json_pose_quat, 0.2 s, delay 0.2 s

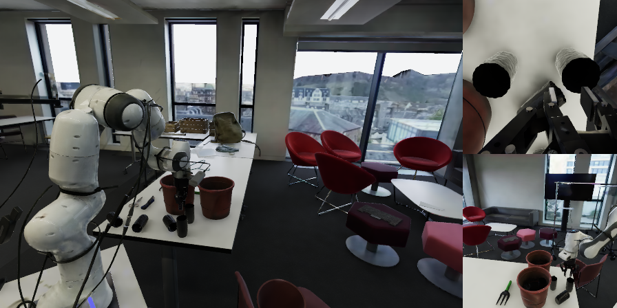R 436 241 154, -2 0 -100, -70 -72 1, 31. Camera 38 -740 735, 56 78 -28, 82 -57 3
{"arm": {"position": [0.436, 0.241, 0.154], "rotation": [0.001, 0.926, -0.376, -0.008], "gripper": 0.031}}

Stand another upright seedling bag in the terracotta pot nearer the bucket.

{"arm": {"position": [0.441, 0.237, 0.138], "rotation": [-0.001, 0.933, -0.359, 0.001]}}
